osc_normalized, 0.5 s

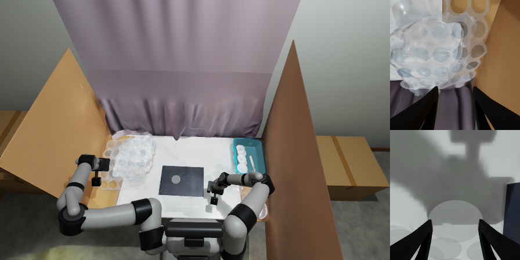R 325 -142 33, 0 2 -100, 18 98 2, 53. L 376 497 308, 34 8 -94, -2 100 8, 40. Camera -103 13 1387, 56 -2 -83, 0 -100 2

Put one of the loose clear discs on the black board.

[0.018, -0.004, 0.022, 0.000, 0.000, 0.000, 0.04, 0.000, 0.000, 0.000, 0.000, 0.000, 0.000, 0.11]
